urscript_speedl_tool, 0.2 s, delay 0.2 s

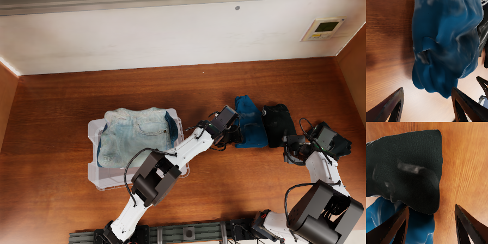R 403 884 259, -4 89 45, 7 45 -89, 55. L 204 888 288, 59 80 8, 80 -59 3, 60. Camera 955, -1 92 38, 100 1 0

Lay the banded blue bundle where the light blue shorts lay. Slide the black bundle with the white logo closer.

speedl(in_tool([-0.002, 0.012, 0.046, -0.03, -0.02, 0.01]), a=5) # right
rq_move(110) # right
speedl(in_tool([-0.001, -0.004, 0.039, -0.01, -0.01, 0.02]), a=5) # left
rq_move(97) # left
